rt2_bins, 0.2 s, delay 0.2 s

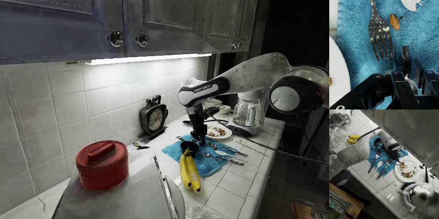R 573 -316 16, -34 8 -94, 26 97 -1, 16. Camera 395 525 506, 41 -85 -34, -90 -44 2

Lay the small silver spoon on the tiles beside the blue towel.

0 132 129 141 128 128 128 255
